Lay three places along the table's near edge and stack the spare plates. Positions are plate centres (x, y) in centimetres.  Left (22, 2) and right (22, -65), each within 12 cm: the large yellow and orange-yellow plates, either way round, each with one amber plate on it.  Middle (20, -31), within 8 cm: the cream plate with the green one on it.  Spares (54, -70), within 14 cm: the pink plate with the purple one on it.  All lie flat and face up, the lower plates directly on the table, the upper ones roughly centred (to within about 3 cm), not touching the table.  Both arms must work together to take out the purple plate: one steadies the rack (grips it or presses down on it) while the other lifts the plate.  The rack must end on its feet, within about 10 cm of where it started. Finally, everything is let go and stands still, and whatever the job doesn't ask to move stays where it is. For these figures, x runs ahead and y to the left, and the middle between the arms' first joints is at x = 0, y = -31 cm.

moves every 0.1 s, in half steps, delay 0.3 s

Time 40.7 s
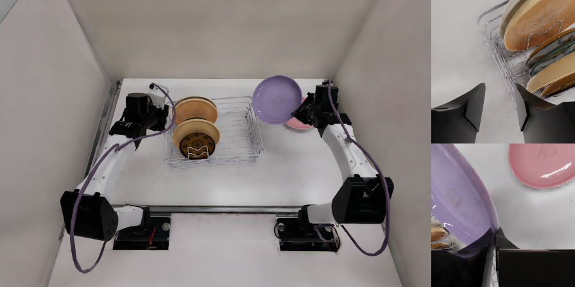C561 R579689392496567574580546463004 L449687383518560578594512469038

R555546542486532536496 L531510528508540523500
R556540547488534535497 L532512526510540522500
R555538550488534535497 L534516525512538521500
R553536549489534534497 L536518524512538521500
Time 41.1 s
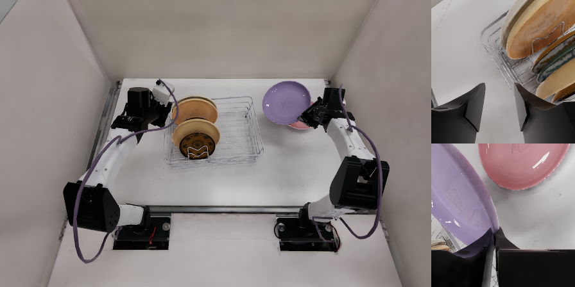C561 R589702394498576565565551443004 L450686388522559578588523458038

R536522539492526527497 L531518518508532516500
R527522533491524526497 L531526513507530517500
R522518529492522524497 L530530509506528515500
R521520527491522526497 L532536508503528515500
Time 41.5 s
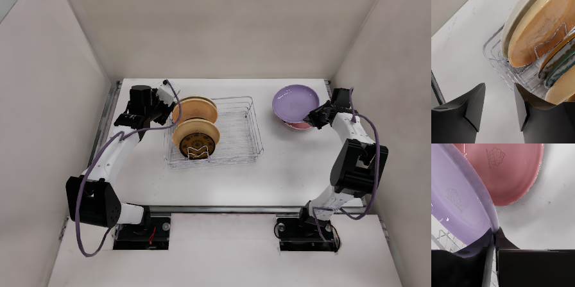C561 R598709399498580559548553430004 L452685392526556579580533450038

R518522519490518521497 L528542503501524512500
R512524514489516519496 L526548499498522511500
R503520512491514518497 L525548498496520512500
R503516512491514518497 L525546498496520512500
